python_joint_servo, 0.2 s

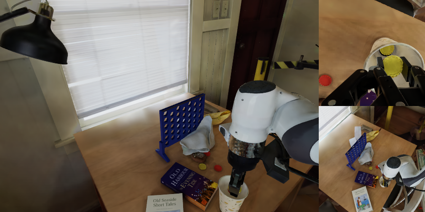R joints -16 5 29 -151 -7 155 27, 414 105 103, -1 0 -100, 12 99 0, 32. Camera 444 526 605, 41 -78 -47, -90 -43 -6
arm.servo_j([-0.281, 0.082, 0.505, -2.638, -0.125, 2.709, 0.471])
arm.gripper.move(0.032)

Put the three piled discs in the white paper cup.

arm.servo_j([-0.271, 0.134, 0.483, -2.616, -0.186, 2.730, 0.530])
arm.gripper.move(0.045)
